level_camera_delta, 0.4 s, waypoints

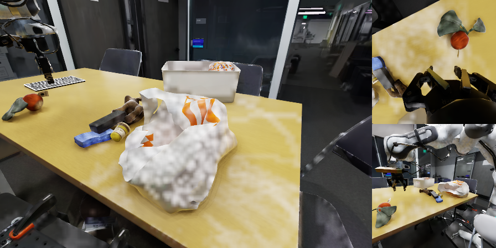R -563 195 762, 4 100 4, -63 0 77, 66. Camera 336, 1 46 89, 100 -1 0

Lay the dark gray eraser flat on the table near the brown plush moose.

R657516398496479496501
